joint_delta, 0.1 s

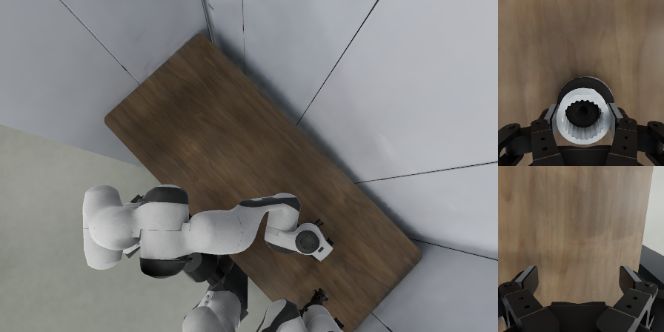R joints -12 -27 -24 -169 -17 142 23, 275 -419 142, 0 0 -100, -100 -4 0, 80. L joints -39 35 -9 -106 11 153 -11, 465 -263 68, 14 -16 -98, -99 -2 -14, 47. Camera 384 -1 1290, 7 7 -99, 72 -70 0

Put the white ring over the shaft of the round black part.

R500500500500500500500499 L501502500499500508500460
